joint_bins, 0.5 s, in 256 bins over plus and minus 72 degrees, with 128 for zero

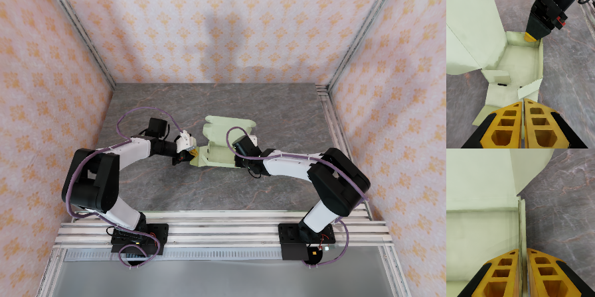R joints 43 96 46 -9 14 42, 303 -82 35, 53 16 -83, -1 -98 -19, 6. L joints -8 93 47 -17 51 58, 293 112 87, 11 -81 -57, -99 -14 0, 0. Camera -111 2 851, 49 0 -87, 0 -100 0

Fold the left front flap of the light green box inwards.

128 128 128 128 128 128 0 123 130 127 137 126 120 0
